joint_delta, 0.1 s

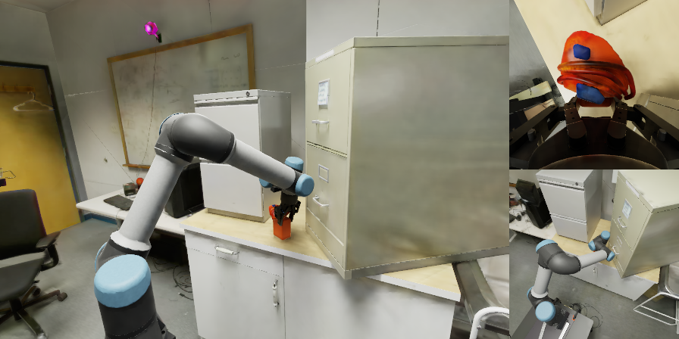R joints -204 -57 88 -121 -77 -90, 688 -94 94, 10 21 -97, 92 -40 0, 53. Camera -253 -555 592, 81 53 -24, 54 -84 -5

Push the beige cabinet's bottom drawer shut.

R500500499503499500461
